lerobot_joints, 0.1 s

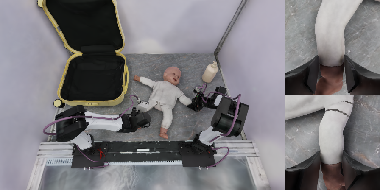R joints -27 89 37 -24 -55 -68, 279 -310 30, 49 67 -56, 77 -63 -7, 39. L joints -72 89 42 -9 -35 -40, 175 17 35, 68 -25 -69, -36 -93 -1, 44. Camera -181 -8 937, 50 1 -86, 0 -100 -1
{"right_j1.pos": -27.2, "right_j2.pos": 89.2, "right_j3.pos": 37.5, "right_j4.pos": -23.9, "right_j5.pos": -54.9, "right_j6.pos": -67.7, "right_grip.pos": 45, "left_j1.pos": -72.1, "left_j2.pos": 89.5, "left_j3.pos": 41.7, "left_j4.pos": -9.0, "left_j5.pos": -34.9, "left_j6.pos": -40.2, "left_grip.pos": 50}

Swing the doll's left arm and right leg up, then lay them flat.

{"right_j1.pos": -21.9, "right_j2.pos": 85.3, "right_j3.pos": 45.4, "right_j4.pos": -35.5, "right_j5.pos": -40.9, "right_j6.pos": -62.3, "right_grip.pos": 30, "left_j1.pos": -71.1, "left_j2.pos": 89.3, "left_j3.pos": 47.7, "left_j4.pos": -23.0, "left_j5.pos": -31.3, "left_j6.pos": -40.7, "left_grip.pos": 33}
